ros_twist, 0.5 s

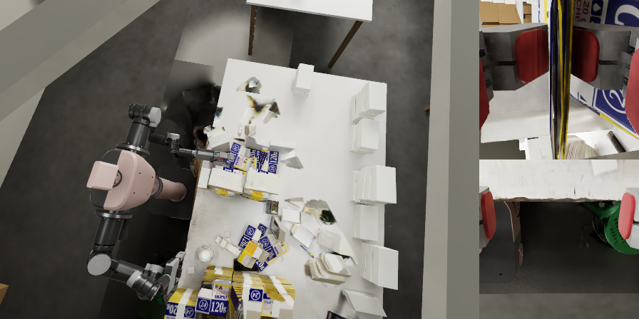R 333 -433 181, -1 -2 -100, -2 -100 2, 105. L 528 296 130, 96 10 -26, -26 -4 -97, 11. Camera 621 -17 1522, -3 22 -97, 98 17 1

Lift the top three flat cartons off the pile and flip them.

right_twist: {linear: {x: 0.018, y: 0.005, z: 0.004}, angular: {x: -0.04, y: -0.04, z: -0.15}}
right_gripper: {position: 0.106}
left_twist: {linear: {x: 0.008, y: 0.004, z: 0.038}, angular: {x: 0.01, y: -0.03, z: 0.02}}
left_gripper: {position: 0.011}
